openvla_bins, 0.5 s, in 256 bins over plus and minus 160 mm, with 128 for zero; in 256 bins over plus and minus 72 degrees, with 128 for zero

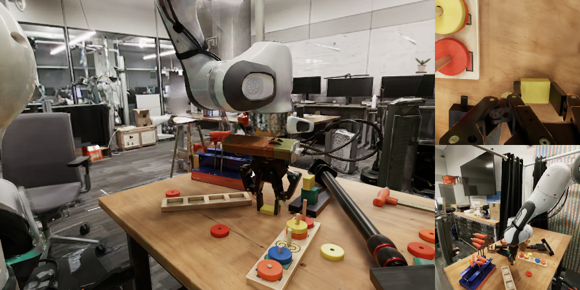R 114 139 599, 3 98 21, -85 -9 52, 32. Camera 277, -2 -98 -21

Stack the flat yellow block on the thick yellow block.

131 101 122 128 128 128 0
